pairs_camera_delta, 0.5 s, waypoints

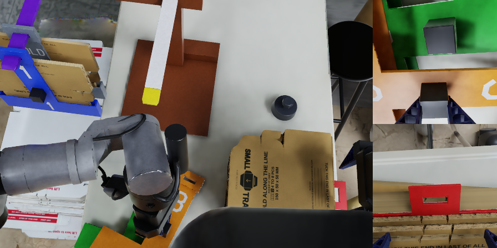R 328 136 764, -9 35 93, -10 93 -36, 95. L -51 223 798, 1 63 78, 43 -71 56, 25. Camera 891, 0 -36 -93

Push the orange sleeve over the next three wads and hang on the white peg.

R: position x=-4 y=+8 z=+23 rotation rx=+0.1 ry=-0.1 rz=-0.3 grip=+1 | L: position x=-9 y=-31 z=-54 rotation rx=+2.9 ry=+5.3 rz=+5.7 grip=-17
